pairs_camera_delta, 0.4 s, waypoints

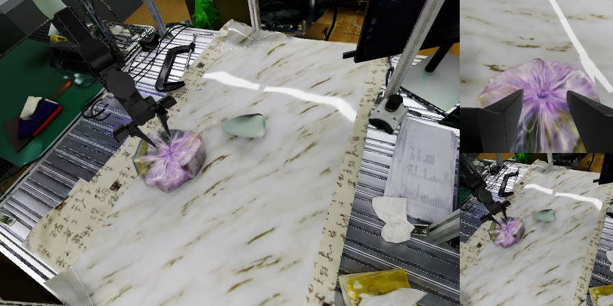R -197 -41 708, 48 77 43, -77 60 -21, 46. Camera 686, -18 -52 -83

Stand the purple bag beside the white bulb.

position x=+14 y=+23 z=+18 rotation rx=-0.2 ry=-1.2 rz=-0.4 grip=-1
